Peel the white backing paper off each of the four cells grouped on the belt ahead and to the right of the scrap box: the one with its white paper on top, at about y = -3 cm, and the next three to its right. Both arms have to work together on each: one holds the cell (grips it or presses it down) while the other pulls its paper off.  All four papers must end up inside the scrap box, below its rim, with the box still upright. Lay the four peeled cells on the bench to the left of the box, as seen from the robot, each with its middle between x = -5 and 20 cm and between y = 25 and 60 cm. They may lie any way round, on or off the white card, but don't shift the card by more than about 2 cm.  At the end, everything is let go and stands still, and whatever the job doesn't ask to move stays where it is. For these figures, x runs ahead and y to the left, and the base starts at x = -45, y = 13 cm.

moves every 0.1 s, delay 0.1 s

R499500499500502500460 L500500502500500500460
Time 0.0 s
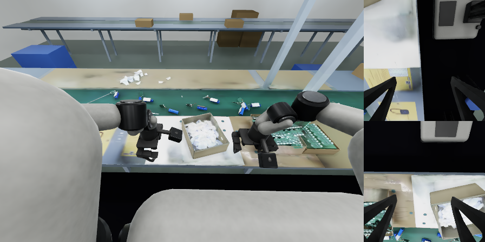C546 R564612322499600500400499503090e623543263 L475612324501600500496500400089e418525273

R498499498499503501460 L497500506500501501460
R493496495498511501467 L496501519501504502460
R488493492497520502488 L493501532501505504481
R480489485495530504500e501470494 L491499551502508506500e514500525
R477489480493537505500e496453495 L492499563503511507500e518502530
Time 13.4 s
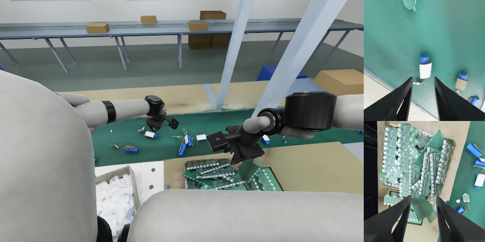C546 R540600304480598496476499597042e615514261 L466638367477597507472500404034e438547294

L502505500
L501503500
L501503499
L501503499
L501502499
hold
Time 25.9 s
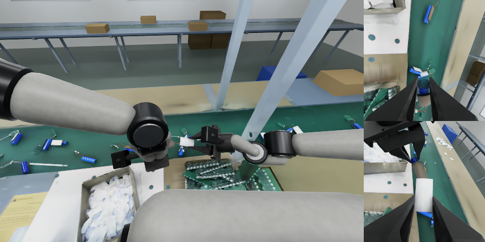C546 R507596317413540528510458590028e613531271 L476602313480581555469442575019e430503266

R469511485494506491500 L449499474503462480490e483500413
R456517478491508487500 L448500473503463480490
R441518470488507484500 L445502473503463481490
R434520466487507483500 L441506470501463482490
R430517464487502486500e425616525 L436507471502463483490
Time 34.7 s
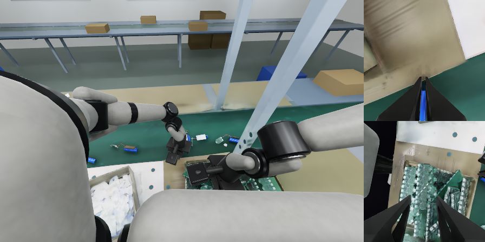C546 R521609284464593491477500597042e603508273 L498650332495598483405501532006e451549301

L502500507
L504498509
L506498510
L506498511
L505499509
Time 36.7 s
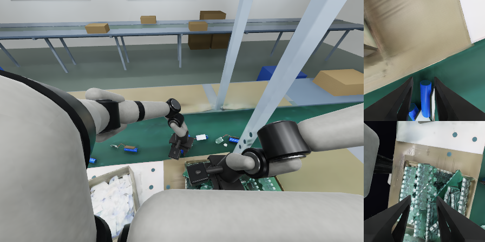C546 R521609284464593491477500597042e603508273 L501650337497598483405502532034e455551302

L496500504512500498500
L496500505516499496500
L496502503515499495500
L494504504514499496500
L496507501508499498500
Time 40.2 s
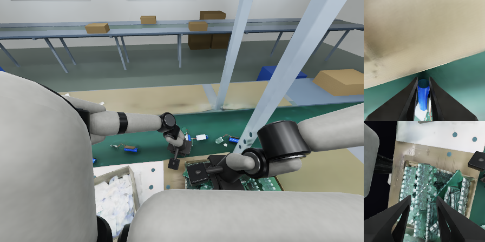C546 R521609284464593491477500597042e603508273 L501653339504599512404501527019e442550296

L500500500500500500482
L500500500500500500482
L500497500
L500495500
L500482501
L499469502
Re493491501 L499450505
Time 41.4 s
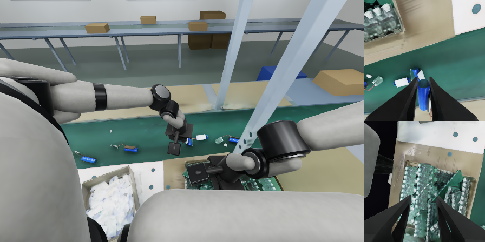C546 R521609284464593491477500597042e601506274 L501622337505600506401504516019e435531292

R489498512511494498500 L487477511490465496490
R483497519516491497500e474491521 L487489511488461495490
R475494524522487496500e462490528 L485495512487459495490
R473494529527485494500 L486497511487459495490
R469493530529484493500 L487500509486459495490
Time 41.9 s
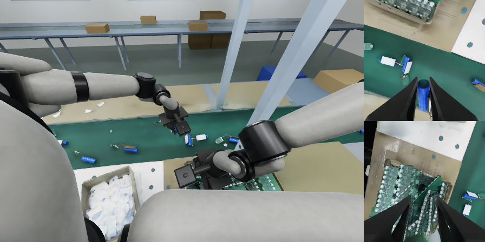C546 R513608293468594512463476590042e591505282 L496613341515598491413508451019e432526288

R468493530529483494500 L487500509486460494490
R468493530528483494500 L487499510487460494490
R469494531529483493500 L487499510487459495490
R468494531529483493500e456512517 L488498511487459494490
R468494528528483493500e461515514 L489498511487459494490
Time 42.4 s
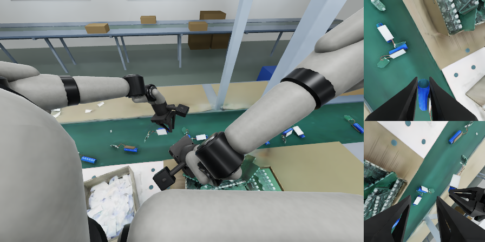C546 R497603311469580551438442553042e568506295 L491613345534592483471493405019e428528285

R474501524523487494500 L488499511487459494490
R476505524521488494500 L488499510487459494490
R479509524515491495500 L488499510488462495490
R481513523510494496500e484518506 L488500510489465495490
R487516519504496498500e496520507 L491500508492474496490
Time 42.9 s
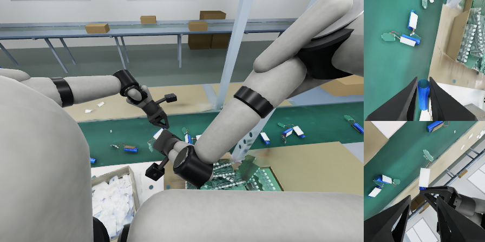C546 R484602326462559571426435515042e552512299 L486612350553585493538469413019e426530284

R495520514 L493500506494482498490
R500515508 L496499505497490499490
R499509503 L498498505500495499490
R501507499 L499499503
R502506499e502504501 L498499503
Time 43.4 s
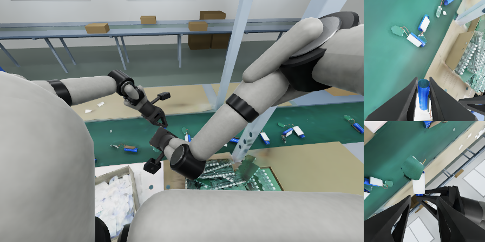C546 R480606332461557573426434512042e551518301 L484613351556583498556461427019e425532284

R503505499e503503501 L499498503
R505505500 L500498504
R504504499 L500498503
R504503499
R503503500
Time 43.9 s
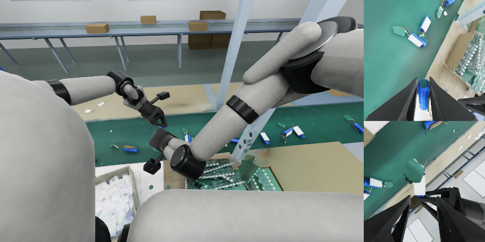C546 R480607332461557572425434512042e552519302 L484612351556583499556461427019e425532283

R502502500
R502501501
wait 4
R500501501
R500502501
R498508506501499499500
R496513511
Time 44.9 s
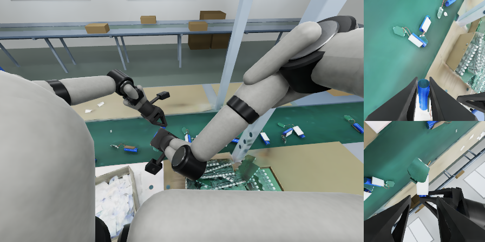C546 R481608333462558572424436512042e552520302 L484612352556583499556461427019e425532283

R492516514
R488518515499499500500
R488516513e498519504
R489513510e500518504
R492509505
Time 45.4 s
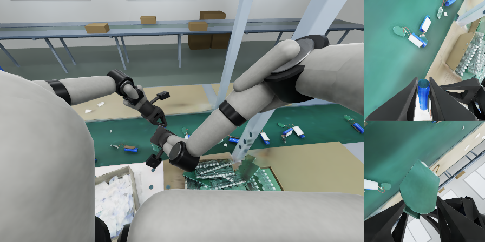C546 R479615341463558573423437511042e549525303 L484612352556583499556461427019e425532283

R494504504
R494501500
R495500498
R496499499
R496499499
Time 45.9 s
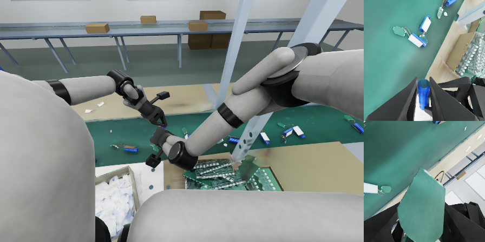C546 R478617342463558572423437511042e549528303 L484612352556583499556461427019e425532283

R496499498
R496500499
R498500499
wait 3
R500500500501500500495
R500500500501500500495
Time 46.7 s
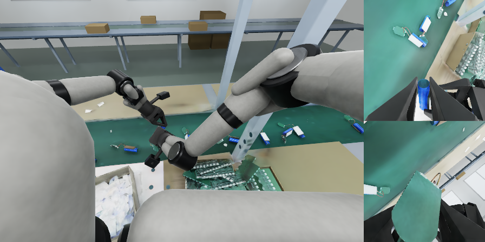C546 R477617342463558572423437511041e549528303 L484612352556583499556461427019e425532283

R499500500500500500495
R500500500500500500495
R501500501500500500495
R501500501500500500495
R501500501501500500495
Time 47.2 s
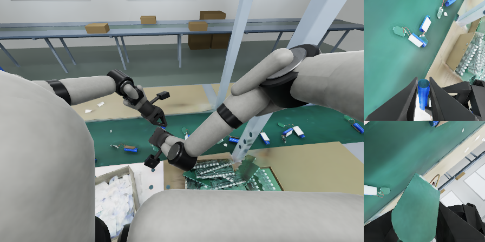C546 R477617342462558572423437511030e549528303 L484612352556583499556461427019e425532283

R500500501500500500495
R500501500500500500495
R501500501500500499495
R501500501500500499495
R501499500500500500508
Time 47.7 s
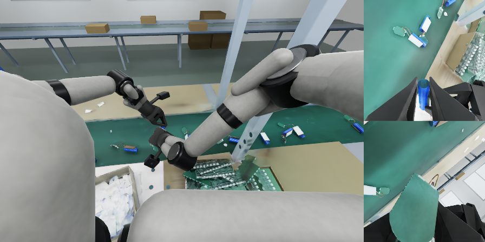C546 R477617342462558572423437511028e549528303 L484612352556583499556461427019e425532283

R502498499
R504494493
R507490488
R510487483
R511484483
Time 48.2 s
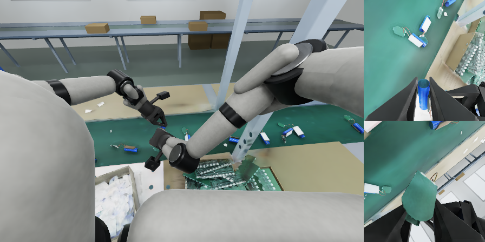C546 R478615338462559571423437511028e550526303 L484612352556583499556461427019e425532283

R510484485
R508486488
R505490493
R502494496
R500496499
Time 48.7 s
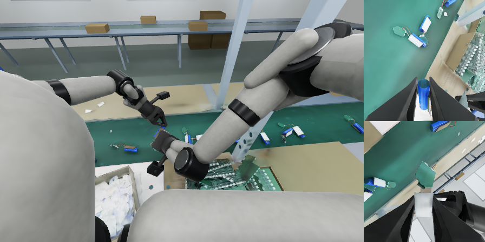C546 R482610331462559571423437511028e553521302 L484612352556583499556461427019e425532283

R499497500
R499497500
R499497500
R500498500
hold
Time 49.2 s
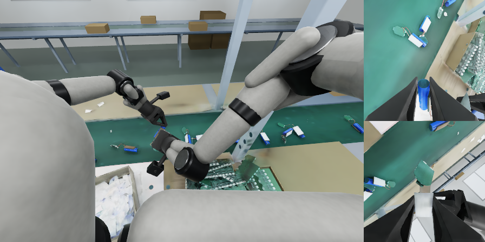C546 R482609331462559571423437511028e553521302 L484612352556583499556461427019e425532283

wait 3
R498500498499501500500 L498500498
R496500497498501500500 L496500497
R487503487491502500500 L485501490
R480507479484504500500 L477501484
R466509466475506502500 L461503473
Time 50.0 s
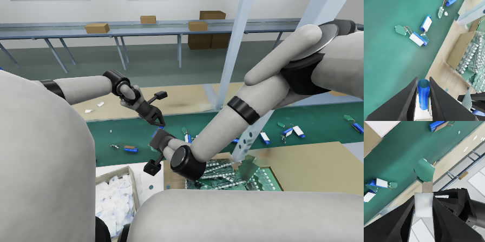C546 R480609330464563569424437518028e552521302 L480612350556583500557462427019e423530280

R460513458469508502500 L451502467
R454514451466509502500 L444503463499500502490
R454514451465510501500 L443503462499501503490
R452513450463509502500 L444502461499503505490
R451512448463509503500e478545500 L444502460500505508490
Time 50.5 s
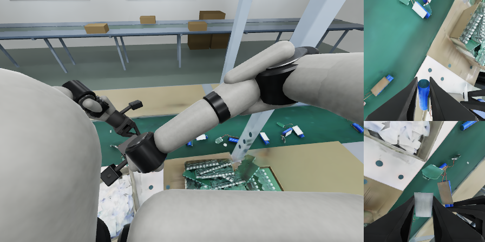C546 R458613310469590532434456561028e545530304 L455613335554584499556463426019e416521264

R454513451465509503500e476547496 L444501461500506510490
R455513449466509502500 L445500462501507511490
R464517460473507502500 L445499464501507512490
R470519467480504502500 L446500462500507512490
R484528479487502501500 L445500462501507512490
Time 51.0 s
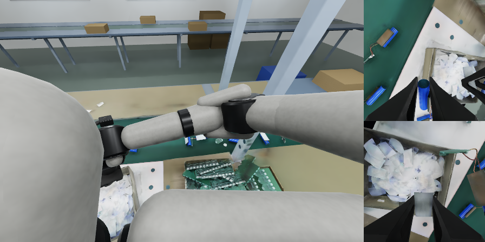C546 R437619291466593488448492585028e534549302 L426615316536593495553475419019e416512249

R493535487493500500500 L444500461501507512490
R498534492497499500500 L443500461500506513490
R499530496e498521492 L443501461500506513490
R498519495e499517494 L444502461501507513490
R499512493 L444503459500507513490
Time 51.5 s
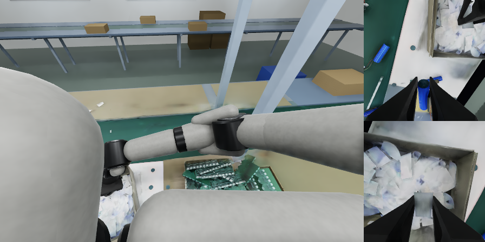C546 R434634289465592481450499586028e531558298 L398614299514599495545489411019e418506240

R499505494 L445506459499506512490
R499503495 L447509461500506511490
R499502495 L457521466500505509490
R500502496 L466530471499504508490
R500502496 L482543483498504504490
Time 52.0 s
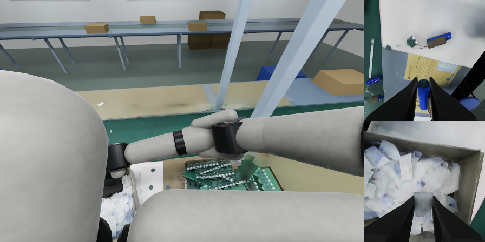C546 R434635288465591480450499586028e531560297 L370619282492600497537500407019e418507239

R500502496 L495550492499503501490
R500502497 L502552496
L505551495
Re502506498 L505541497
Re502507498 L505533498
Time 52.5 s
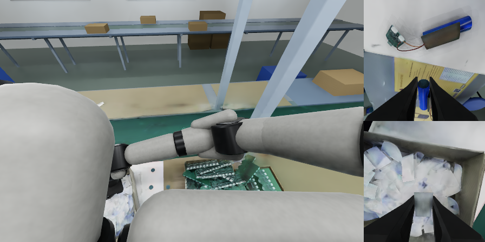C546 R434636287465591480448499586028e531560297 L366642278488599496534500406019e414520250

L502518502
L502510500
R500499502 L502504500
hold
hold
